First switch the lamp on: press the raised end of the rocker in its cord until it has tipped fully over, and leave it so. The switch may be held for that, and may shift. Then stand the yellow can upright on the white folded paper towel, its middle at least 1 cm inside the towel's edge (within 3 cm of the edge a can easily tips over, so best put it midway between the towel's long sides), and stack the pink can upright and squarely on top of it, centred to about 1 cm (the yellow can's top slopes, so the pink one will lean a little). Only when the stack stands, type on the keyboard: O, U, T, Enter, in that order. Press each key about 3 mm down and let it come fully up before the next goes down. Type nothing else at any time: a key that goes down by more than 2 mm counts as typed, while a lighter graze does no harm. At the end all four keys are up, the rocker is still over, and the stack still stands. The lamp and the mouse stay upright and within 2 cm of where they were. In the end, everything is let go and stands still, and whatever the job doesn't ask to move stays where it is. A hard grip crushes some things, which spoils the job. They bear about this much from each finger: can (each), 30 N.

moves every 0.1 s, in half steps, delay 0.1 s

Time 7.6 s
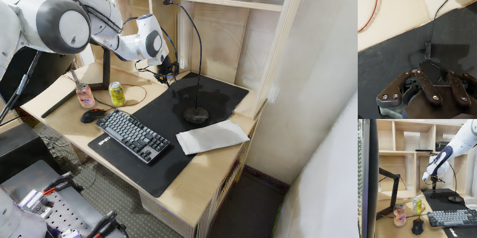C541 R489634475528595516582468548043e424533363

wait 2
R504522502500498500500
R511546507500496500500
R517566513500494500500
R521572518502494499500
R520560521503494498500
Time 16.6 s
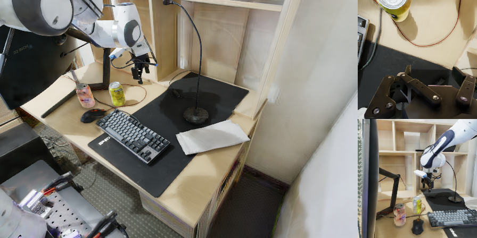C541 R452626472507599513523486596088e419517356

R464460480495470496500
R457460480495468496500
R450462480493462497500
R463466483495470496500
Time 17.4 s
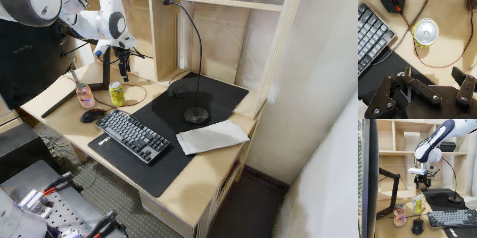C541 R431621468500600505487495599088e416512353

R464476487497470495500
R464478487497470495500
R480480491499480494500
R489480493500484493500
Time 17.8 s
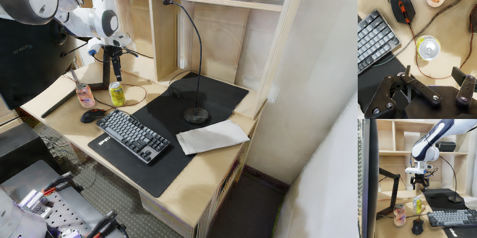C541 R422621466498600502472498596088e414511353

R492480495500486493500
R495480496500486493500
R496480498500488493500
R500480500502488492500
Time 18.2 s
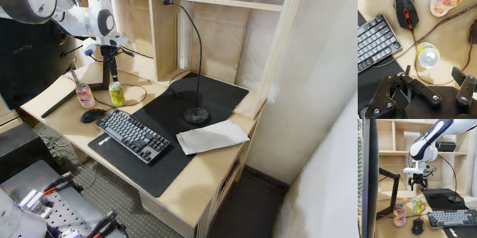C541 R418621465497600500465499594088e414511353

R503480501502490492500
R504480500502492492500
R504480500502492492500
R507480500502494492500
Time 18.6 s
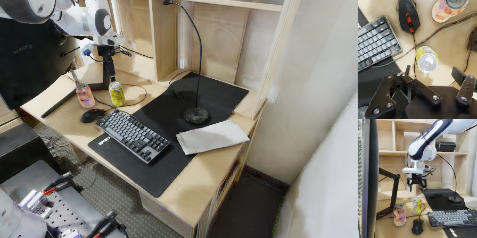C541 R415621464496600498460500591088e413511353

R513480501504496491500
R518480503504498491500
R521480503504500491500
R524480504504500491500
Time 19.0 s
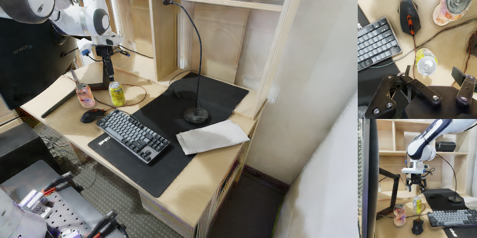C541 R414621464496600498458501591088e413511353

R524480504504502491500
R521482503503502493500
R515486502504504495500
R510494501
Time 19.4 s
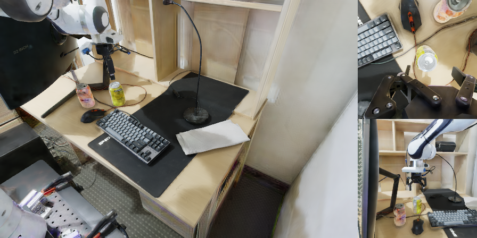C541 R416618465499600499457500590088e412510352

R504500500
R501504502
R499506503
R499504506
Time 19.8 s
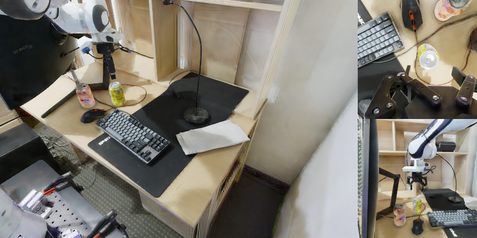C541 R417618464500600499458501591088e412509352

R499502506
R499502506
R499500506
R499500503
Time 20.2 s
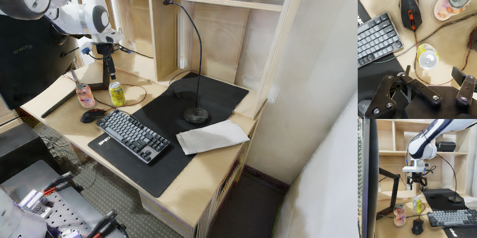C541 R417618464500600500458500591088e412509352

hold
hold
R501524502498504501500
R501546502498510501500
R501566502498512501500
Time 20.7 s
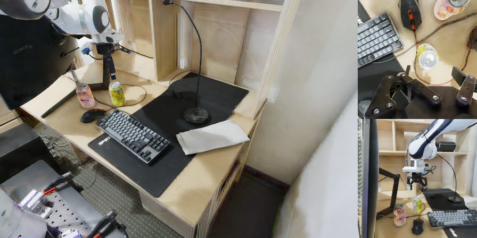C541 R417619464500600500460500592088e412510352

R499574506500510500500
R498560508500506500500
R496552509
R496542509
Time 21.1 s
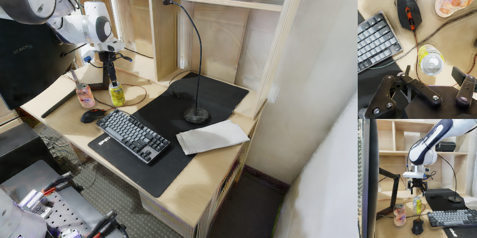C541 R417628463500600500464501593088e413512354

R498538508
R498530508
R498528508
R498528508
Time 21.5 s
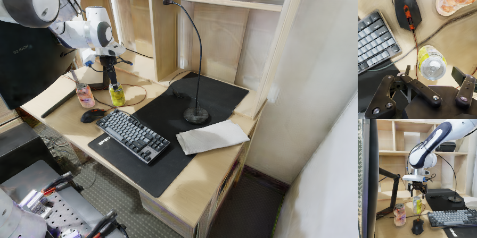C541 R417632464500600500464501593088e413514355

R498528508
R497530507
R497530507
R497526507
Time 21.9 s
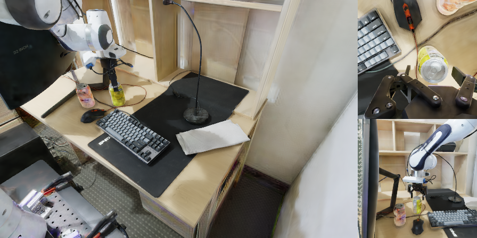C541 R417635464500600500464500593088e413515356

R497520507
R498516508
R498512508
R498510508
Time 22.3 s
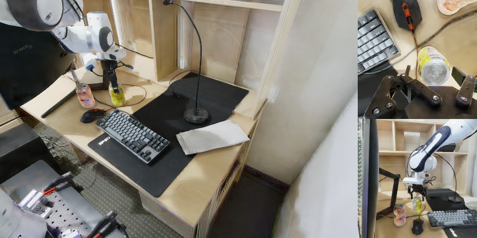C541 R417636464500600500464500593088e413516357

R498510508
R498510508
R498510508
R500508507
R501504509
R501500509
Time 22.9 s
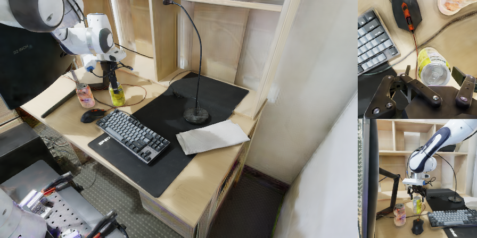C541 R417637464500600499464501593088e413516357

R501498506
hold
hold
hold
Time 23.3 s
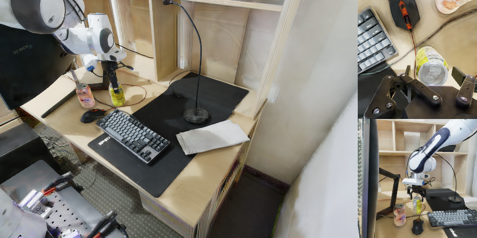C541 R417637465500600500464500593088e414517358

hold
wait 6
R501500497498500501475
R499498498498500501475
R500498500500500500477
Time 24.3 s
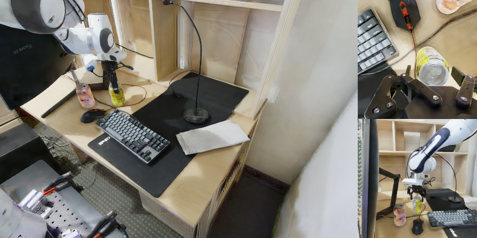C541 R417637464500600499464501593077e414517358

R500498500500500500487
hold
hold
hold
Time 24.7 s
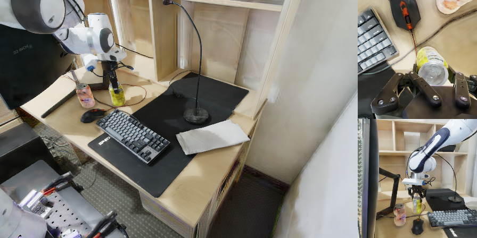C541 R417637465500600499464501593064e413516357

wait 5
R500474500
R502448499
R506422494
R507406489
R514400477
R521400470
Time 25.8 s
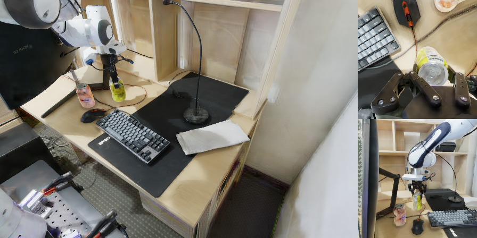C541 R419626465503600499465502594064e413513355

R517430471500498507500
R507460474500498507500
R495486477500498507500
R489500479499498506500
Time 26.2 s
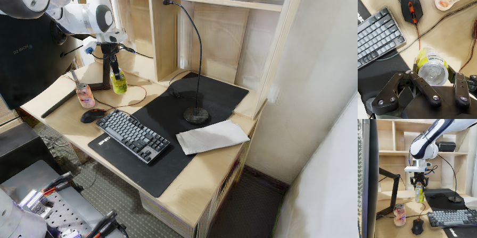C541 R423617464503600499465501594064e412509351

R486502481499498506500
R488500484500498504500
R492496486
R498494489
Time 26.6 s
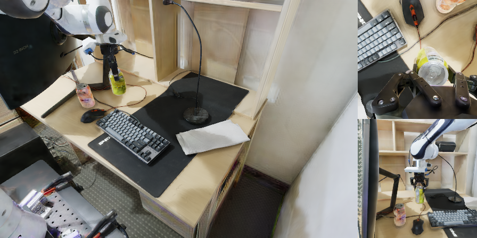C541 R421618462501600498465502594064e412508351

R501494494
hold
R500500504
R499504506
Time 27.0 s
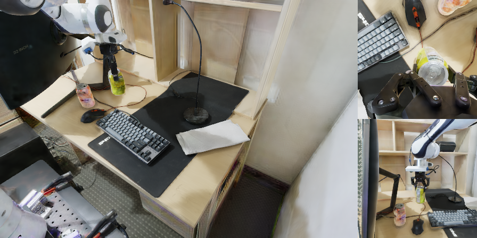C541 R421617461501600499465501594064e412507349

R499504506
R499504506
R500502504
R500502504
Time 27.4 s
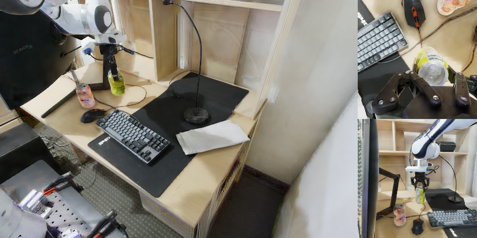C541 R421618461501600499465501593064e413507349

R500502504
R500502504
R500502504
R500502504
R500502504
R500502504
R500502504
R500502504
R500502504
R525502487
R549500469500498500500
R572500453
R563500453
R563496442
R562490433
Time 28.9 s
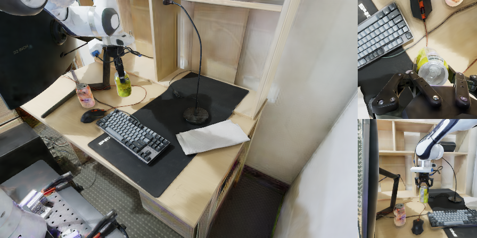C541 R432619457500600499465501594064e415506347

R566488425500496500500
R551486435
R555486433
R558488431
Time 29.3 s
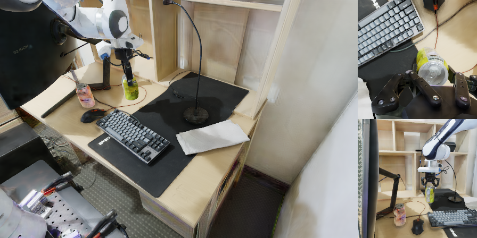C541 R442619450500600499464500593064e418504343

R566490425500496500500
R551490435
R553490434
R556490432501494497500
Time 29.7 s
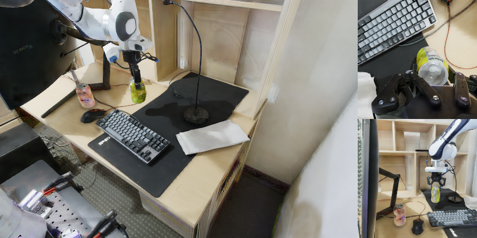C541 R451619444499600499463500593064e419502340

R565490426
R549488439
R551488435
R553488434
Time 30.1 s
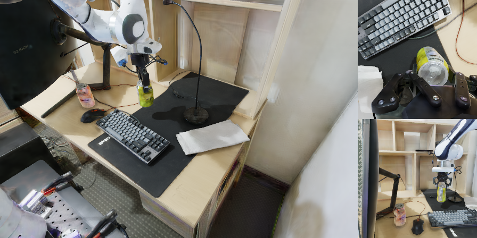C541 R461619437500600499462501592064e421501336

R563490427500496500500
R549490439
R551490438
R552490437
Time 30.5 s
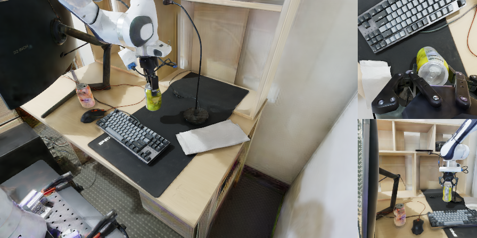C541 R470619430500600499461501592064e423500333

R561490431500494500500
R547490442
R550490440
R552492439
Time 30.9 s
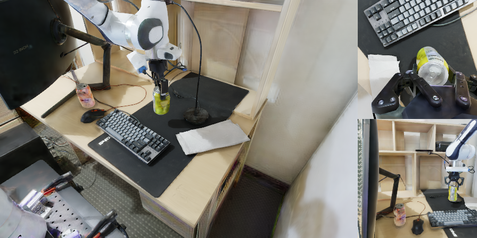C541 R480619423500600499460501592064e425499331

R559492432
R545492444
R548492441502496499500
R553494441
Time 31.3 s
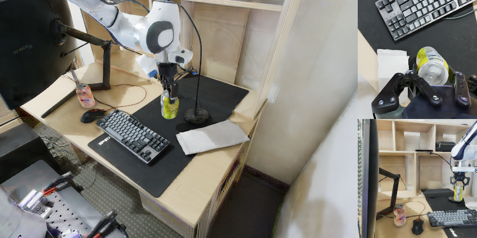C541 R489619416500600499460501591064e427499329

R561496436
R547496447
R550498448
R553502448
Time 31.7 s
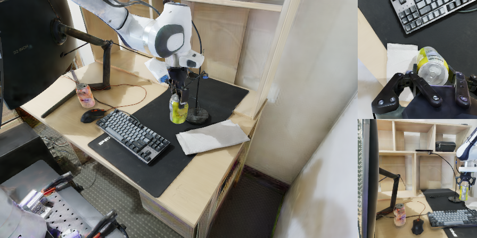C541 R498619408500600499459501591064e429499326

R562504445
R551504456
R554518459
R554528466
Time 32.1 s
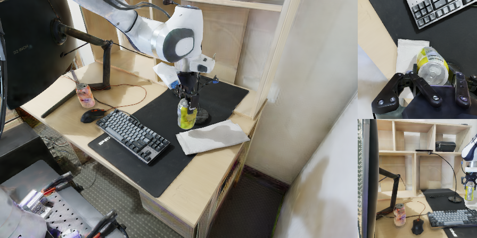C541 R507620400501600499459501591064e431500325

R555534468
R543528478
R532530487
R521532496
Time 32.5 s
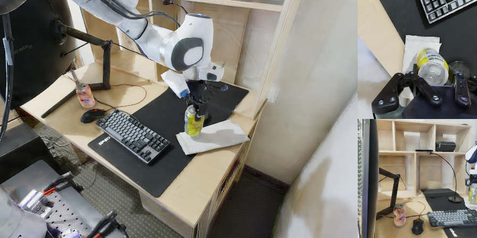C541 R513625395501600499459501591064e435502325

R516532499
R512524500
R511522498
R511518498
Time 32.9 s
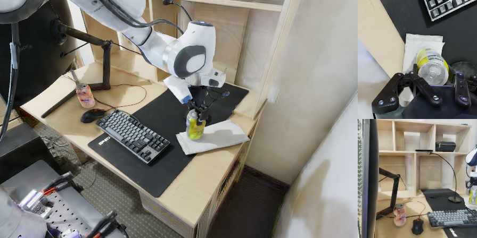C541 R514629395500600499459501591064e437504325

R509518499
R509520499
R509520499
R510520496
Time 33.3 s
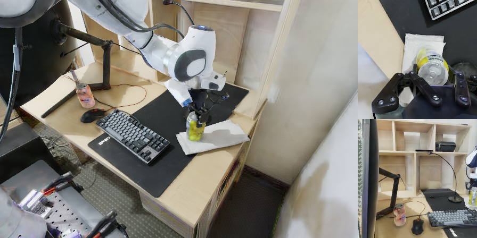C541 R514632395500600500459500591064e438505326

R510516496
R510508496
R509504499
R509500499
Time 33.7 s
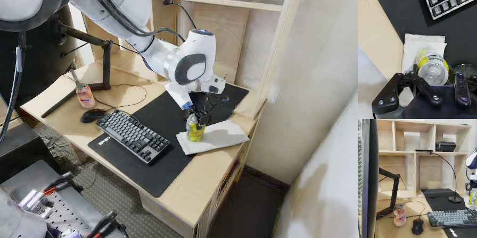C541 R514634395500600500459500591064e439506326

R509500499
R508500497
R506500499
R505500497
hold
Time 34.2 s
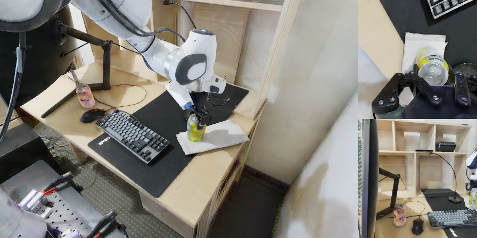C541 R515633395500600500458500591064e439506326

hold
hold
hold
hold
R500504500
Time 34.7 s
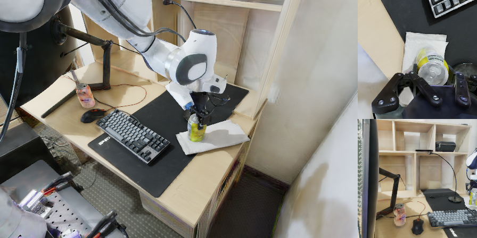C541 R515633395500600500458500591064e439506326

R500508500
R498512501
R500514500
R501510502
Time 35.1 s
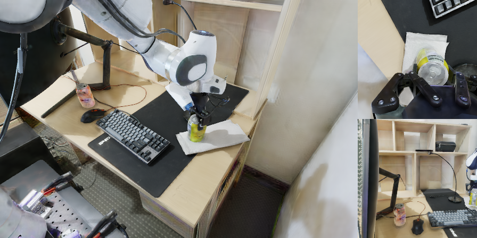C541 R515635395500600499458501591064e439507327

R501508502
R501504502500500500525
R500504500500500500525
R500504500500500500523
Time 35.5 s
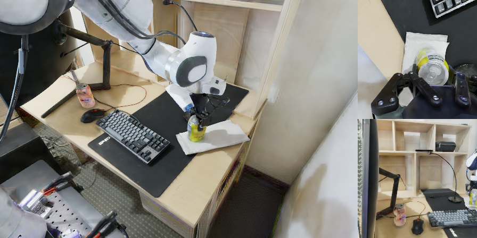C541 R515635395500600499458501591075e440507327

R500502500500500500514
R501502502500500500505
hold
hold
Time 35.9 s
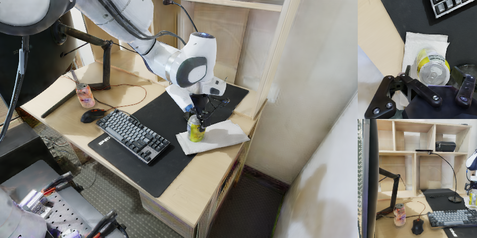C541 R516635396501600500458500591088e439506326

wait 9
R499470498
R499440498
R494412499
R483392496
R453398501499490503500
R423412508503478505500
